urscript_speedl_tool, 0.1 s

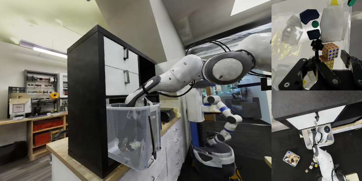R -97 301 628, -39 91 -16, -69 -40 -60, 57. Camera 379, 0 -7 100, 100 6 0

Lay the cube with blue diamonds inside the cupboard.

speedl(in_tool([0.005, 0.002, 0.003, -0.03, 0.02, 0.02]), a=5)
rq_move(212)
